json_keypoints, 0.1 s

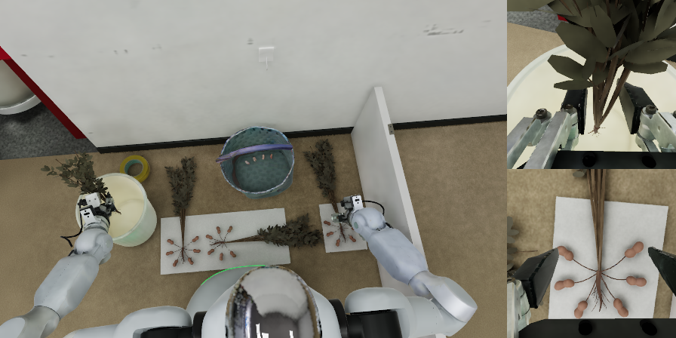R 398 -356 97, 34 3 -94, 8 -100 0, 83. L 491 543 310, 74 19 -65, 25 -97 0, 29. Camera 22 17 1636, 37 -2 -93, -9 -100 -2
{"right": {"points": [357.0, -360.0, 209.9, 393.8, -305.1, 97.3, 401.8, -407.7, 96.9]}, "left": {"points": [403.1, 520.4, 387.8, 497.5, 519.4, 309.7, 485.4, 566.5, 309.7]}}

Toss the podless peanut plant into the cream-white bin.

{"right": {"points": [356.9, -359.9, 209.9, 393.7, -305.0, 97.3, 401.8, -407.6, 97.0]}, "left": {"points": [404.5, 523.9, 369.1, 504.4, 505.0, 291.8, 482.0, 589.5, 291.6]}}
